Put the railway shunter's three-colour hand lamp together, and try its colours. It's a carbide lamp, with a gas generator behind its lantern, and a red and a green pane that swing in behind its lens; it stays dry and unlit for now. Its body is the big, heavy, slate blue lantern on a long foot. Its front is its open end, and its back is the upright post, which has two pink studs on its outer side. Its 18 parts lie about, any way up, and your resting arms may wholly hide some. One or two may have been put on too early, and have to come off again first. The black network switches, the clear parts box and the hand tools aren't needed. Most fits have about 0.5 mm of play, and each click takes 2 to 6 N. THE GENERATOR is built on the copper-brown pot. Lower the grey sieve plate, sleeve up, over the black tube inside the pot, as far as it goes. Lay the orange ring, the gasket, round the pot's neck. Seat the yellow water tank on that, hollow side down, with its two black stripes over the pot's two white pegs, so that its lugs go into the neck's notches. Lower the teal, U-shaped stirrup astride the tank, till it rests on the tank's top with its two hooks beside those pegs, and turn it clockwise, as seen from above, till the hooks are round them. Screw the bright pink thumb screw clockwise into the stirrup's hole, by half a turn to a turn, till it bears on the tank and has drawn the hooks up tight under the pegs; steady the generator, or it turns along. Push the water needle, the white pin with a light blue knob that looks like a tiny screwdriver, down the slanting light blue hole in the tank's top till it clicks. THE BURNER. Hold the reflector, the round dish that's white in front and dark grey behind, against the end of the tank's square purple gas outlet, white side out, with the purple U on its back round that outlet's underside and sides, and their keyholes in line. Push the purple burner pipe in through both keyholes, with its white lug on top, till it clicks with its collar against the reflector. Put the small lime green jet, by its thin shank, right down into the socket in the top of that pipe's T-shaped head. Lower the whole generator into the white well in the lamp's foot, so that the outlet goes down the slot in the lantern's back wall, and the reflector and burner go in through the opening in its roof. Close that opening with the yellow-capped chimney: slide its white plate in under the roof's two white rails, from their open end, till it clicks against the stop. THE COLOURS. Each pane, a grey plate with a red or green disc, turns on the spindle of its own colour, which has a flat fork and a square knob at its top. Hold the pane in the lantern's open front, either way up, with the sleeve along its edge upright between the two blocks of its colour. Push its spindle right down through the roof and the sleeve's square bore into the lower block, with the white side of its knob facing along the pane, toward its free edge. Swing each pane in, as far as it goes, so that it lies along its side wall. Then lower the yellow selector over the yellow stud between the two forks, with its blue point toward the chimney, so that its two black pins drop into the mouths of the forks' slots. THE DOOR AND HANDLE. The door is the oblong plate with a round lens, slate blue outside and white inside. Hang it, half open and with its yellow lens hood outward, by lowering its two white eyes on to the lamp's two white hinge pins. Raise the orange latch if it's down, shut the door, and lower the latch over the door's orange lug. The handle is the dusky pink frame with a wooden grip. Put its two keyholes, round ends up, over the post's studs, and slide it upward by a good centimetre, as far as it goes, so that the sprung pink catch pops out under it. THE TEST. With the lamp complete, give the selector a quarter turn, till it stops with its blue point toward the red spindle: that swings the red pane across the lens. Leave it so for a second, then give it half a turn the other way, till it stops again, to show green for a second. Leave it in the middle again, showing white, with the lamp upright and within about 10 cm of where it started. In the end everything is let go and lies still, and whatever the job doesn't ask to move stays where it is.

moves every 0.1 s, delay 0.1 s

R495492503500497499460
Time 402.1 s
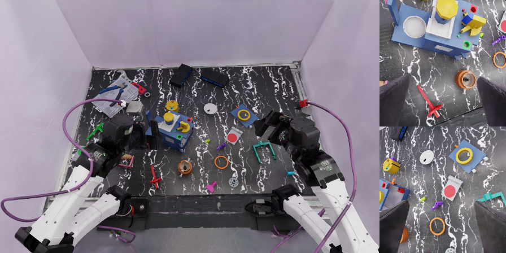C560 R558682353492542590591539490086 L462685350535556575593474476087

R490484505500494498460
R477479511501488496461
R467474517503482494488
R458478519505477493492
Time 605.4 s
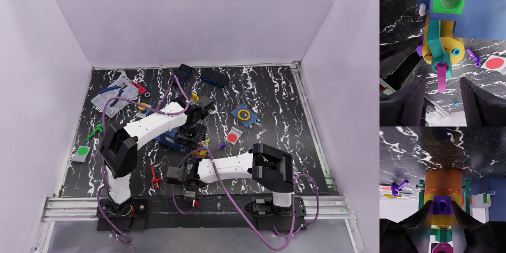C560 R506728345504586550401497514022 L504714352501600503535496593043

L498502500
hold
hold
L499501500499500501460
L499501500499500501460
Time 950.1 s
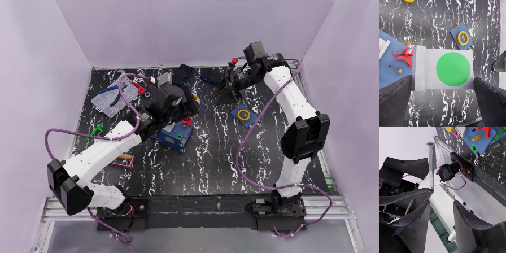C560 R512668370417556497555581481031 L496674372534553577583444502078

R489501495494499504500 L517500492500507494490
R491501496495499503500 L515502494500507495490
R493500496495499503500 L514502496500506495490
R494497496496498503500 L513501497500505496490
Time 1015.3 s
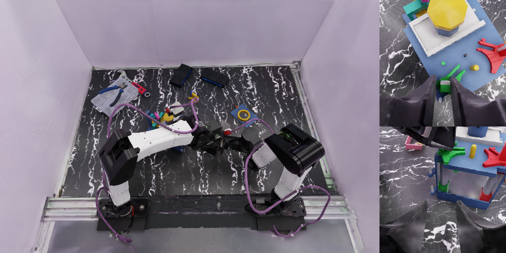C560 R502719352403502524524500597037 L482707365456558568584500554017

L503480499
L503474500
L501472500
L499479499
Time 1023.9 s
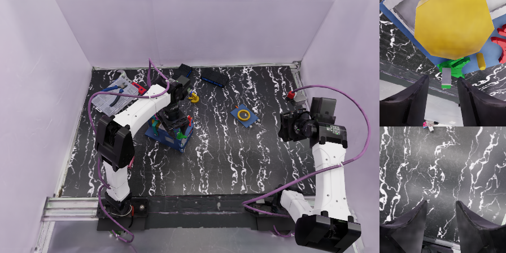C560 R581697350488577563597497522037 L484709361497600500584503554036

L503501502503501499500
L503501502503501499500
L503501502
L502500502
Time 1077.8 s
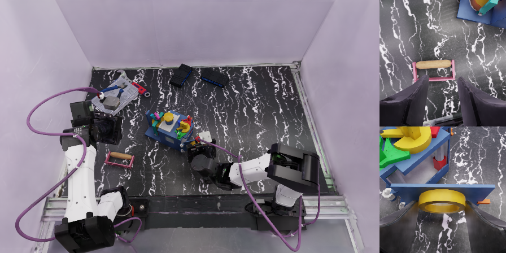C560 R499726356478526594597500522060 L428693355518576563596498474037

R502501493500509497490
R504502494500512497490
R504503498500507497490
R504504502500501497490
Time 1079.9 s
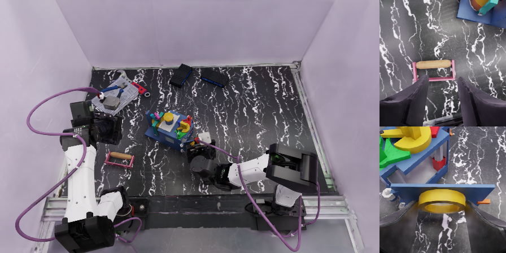C560 R499725356479525594598500522060 L428693355518576563596498474037

R494497512502476499490
R493497512502475499490
R492497512502474499490
R491498511502474499490
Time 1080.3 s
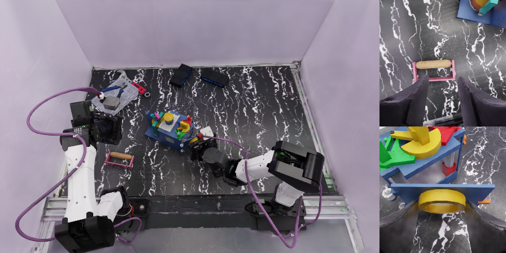C560 R498726358457525587590500544060 L428693355518576563596498474037

R490498510502474499490
R490498509502474499490
R489498509502474500490
R491498506502482500490
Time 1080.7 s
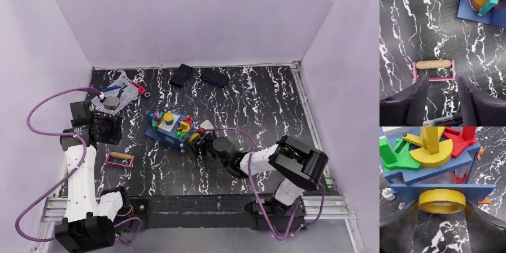C560 R496726361438525575577500564060 L428693355518576563596498474037

R491498504502483500490
R492498504502484500490
R492498504502484499490
R491498504502482499490
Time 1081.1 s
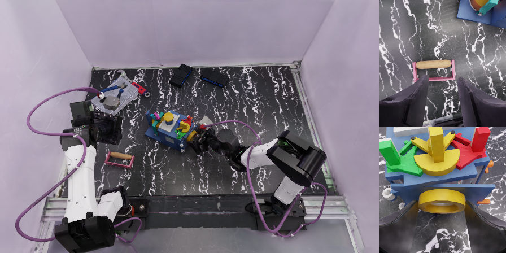C560 R494726363426525562564500577060 L428693355518576563596498474037

R491498504501482499490
R491499504501482499490
R493498502501487500490
R495498501501492500490
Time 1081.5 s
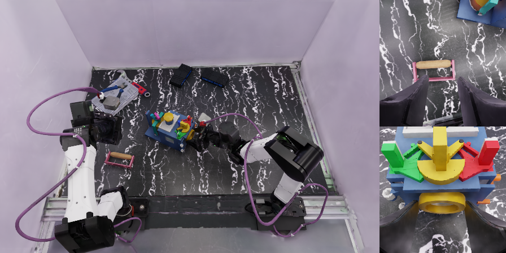C560 R492725364416525548550500587060 L428693355518576563596498474037

R497498500501496500490
R498499501501497499490
R498498501501497499490
R498499501501497499490
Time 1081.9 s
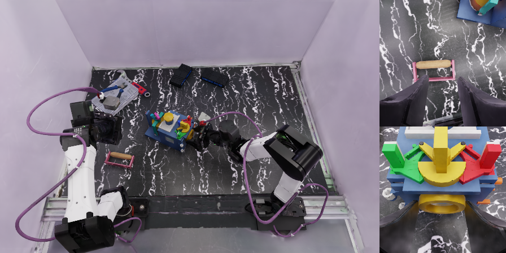C560 R492725364415524546548500588060 L428693355518576563596498474037

R498499501
R498499501
R498499501
R498499501
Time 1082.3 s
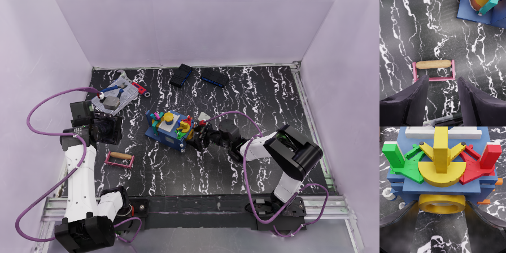C560 R492725364414525545547500588060 L428693355518576563596498474037

R498498501
R499498501
R499498501
R499498501
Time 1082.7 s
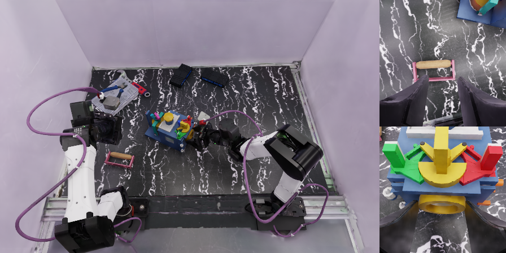C560 R492725364414525544545500589060 L428693355518576563596498474037

R499498501
R499498501501501501527
R499498501501501501527
R499499501501501501525
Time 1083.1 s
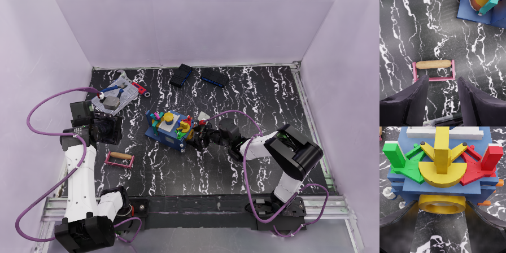C560 R492726364414526543545499590071 L428693355518576563596498474037

R498496500
R497495499498502503500
R497494500498502503500
R498494500499502503500
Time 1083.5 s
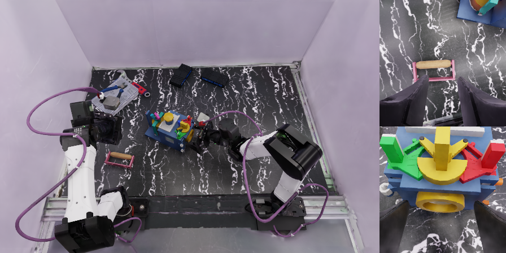C560 R493727365414527543544497590085 L428693355518576563596498474037

R504487498498502503500
R509480496498501503500
R513473494
R516471491
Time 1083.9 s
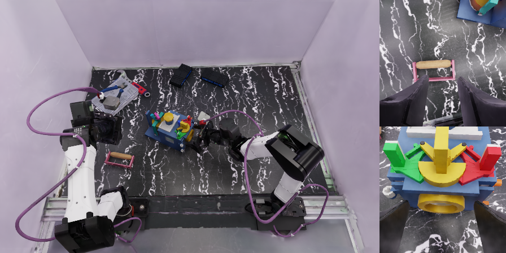C560 R493725364414526543545499589085 L428693355518576563596498474037

R515485491
R511502490496499497500
R507514490494499496500
R506517491494499495500
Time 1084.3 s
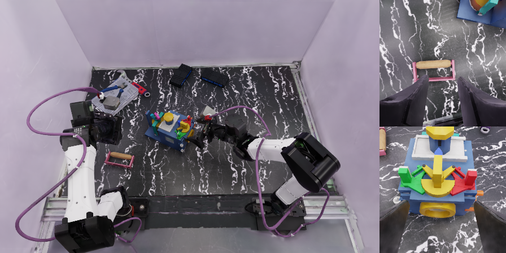C560 R495714365413520546546497589085 L428693355518576563596498474037

R506515492495499496500
R505513492496499497500
R505510493497499498500
R503506495
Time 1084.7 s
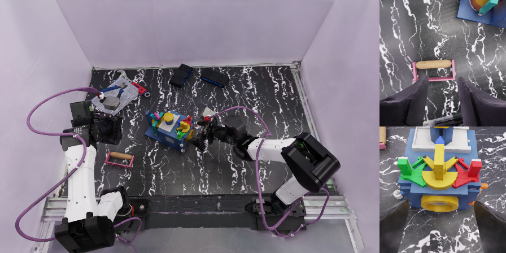C560 R496717363414524545546499589085 L428693355518576563596498474037

R501500498
R500497500
R500496501
R500496501
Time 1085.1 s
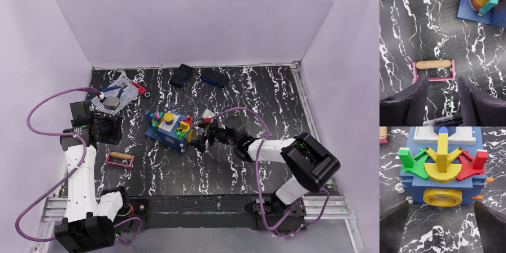C560 R497719362414526544545500589085 L428693355518576563596498474037

R500497501
R500498501
hold
hold
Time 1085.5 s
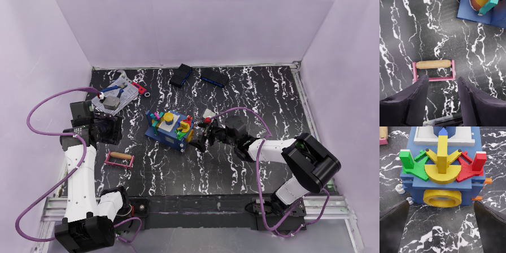C560 R497718362414525544545500589085 L428693355518576563596498474037

R503486502498501501460 L498498500497505505511
R506472503495502501460 L496496500495510510511
R508462505488505502463 L494501500492514515508
R507456509483508503490 L492505499492517518500
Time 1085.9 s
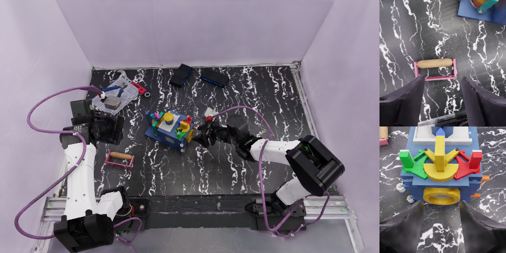C560 R498715362414526545547502588045 L428693356518578560595501470047

R505467509477510503493 L491513496491519520500
R507484506472511502500 L489515495491520520500
R507496504469511502500 L489515496491521520500
R506498505469512502500 L489517497490521520500
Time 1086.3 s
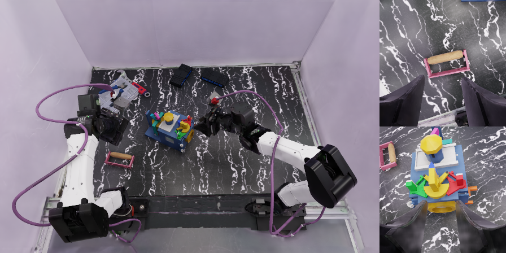C560 R500701365417529548554519582037 L427698356515585551588512454047

R504494507471513503500 L489518496490522520500
R502492508472513504500 L490520495489522519500
R502495510472514504500 L489521494489522519500
R503499511472515504500 L490524492487522518500
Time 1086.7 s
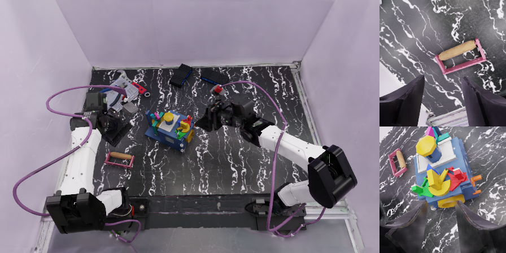C560 R500698365420536548560539570037 L425702356511590543576521438047

R502504512472516504500 L490525491486523518500
R501505513472516503500 L490525491486523518500
R500505515473517504500 L491524491487523517500
R499505517474518504500 L491524490487524517500
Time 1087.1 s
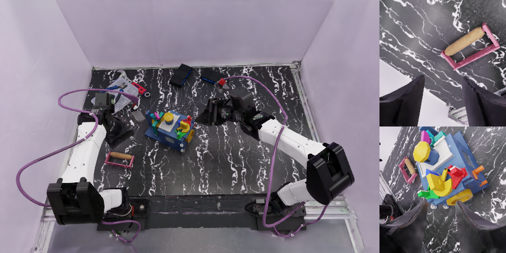C560 R500695366424545547565560547037 L422709355504595531556524421047

R499507518474518504500 L491523492487524516500
R499509518475518504500 L491522493487524516500
R498511521475519504500 L491522494487524516500
R498513521476519504500 L491522494487525516500
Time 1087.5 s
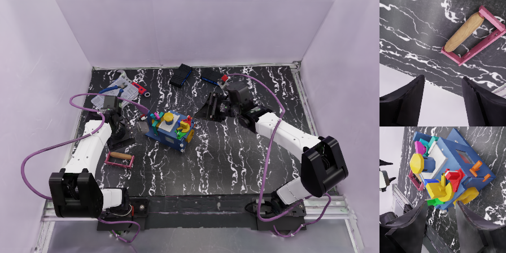C560 R499695370428552547567571524037 L421714353498598522537521410047

R496517523476520504500 L492522494487525515500
R496520525477520504500 L491523494487525515500
R494526524479519503500 L492522494488523514500
R493527523483517502500 L492520494489521512500
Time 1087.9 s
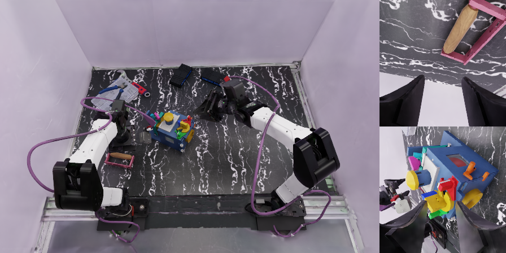C560 R498698375433559545565576496037 L419721352490599513514514402047

R493525520487514502500 L493516494490518511500
R493517517492510502500 L493511495492514509500
R492511515496507502500 L494513493492512508500
R492507514500505501500 L494514492493510507500
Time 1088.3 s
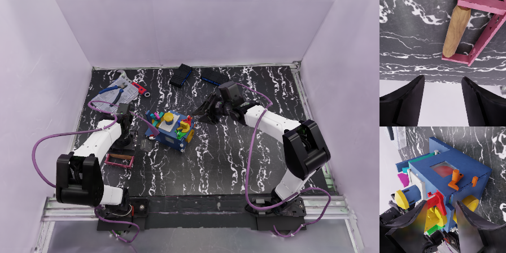C560 R496707379438566542561574473037 L418726352484598508496507400047

R492507513501504500500 L494515491492510507500
R492508512502503500500 L495514491493509506500
R493510511 L495512492493508506500
R493510510 L495512492494508506500
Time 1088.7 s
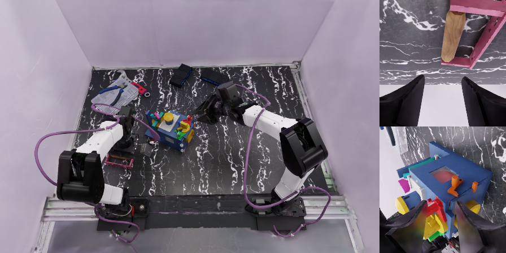C560 R496708381439566543559575469037 L417729351481598506489503401047

R494512509501502499500 L495512492493508506500
R495513507 L495511492494507505500
R496512506 L495507492494505505500
R496510505 L496505492495504504500
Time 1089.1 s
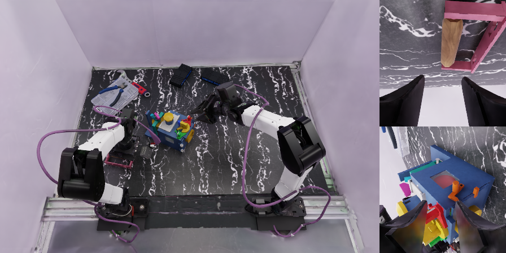C560 R495710383439565544558576469037 L416732351479598505484501401047

R497509504 L496503491495503504500
R497509504 L496503491495503504500
R497509503 L496503490495503504500
R497508502 L496503490495503503500
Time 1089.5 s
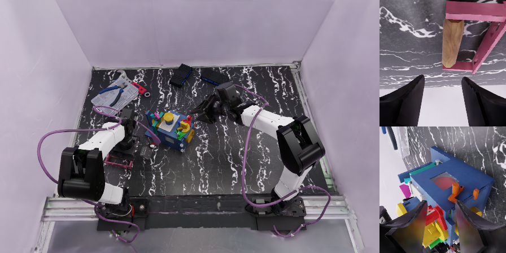C560 R495710383439565545558575469037 L416732351479598505483501401047

R497504501 L496503491495502503500
R497500501 L497501494497501502500
R498498501 L498500495497501501500
R499498501 L499500495
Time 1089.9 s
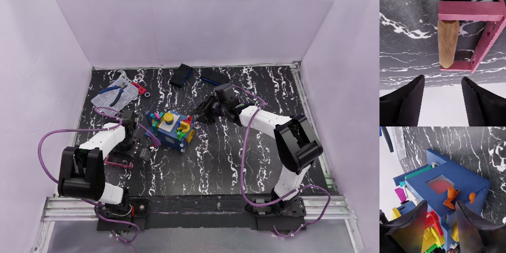C560 R494713384440566545559574468037 L415733350477597504481499402047

R499498501 L500500496
R499498501 L500500497
R499498500
R499498500
